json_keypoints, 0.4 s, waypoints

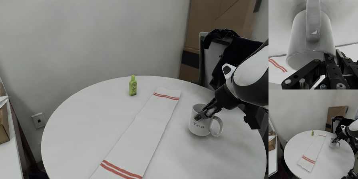R 478 -59 102, 46 28 -84, -49 87 2, 9. Camera 97 325 477, 83 -30 -47, -34 -94 0
{"arm": {"points": [422.3, -92.8, 202.5, 485.3, -71.8, 101.5, 470.9, -46.4, 102.0]}}

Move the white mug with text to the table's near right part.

{"arm": {"points": [398.6, -94.1, 187.7, 461.8, -67.0, 88.9, 451.4, -49.9, 89.0]}}
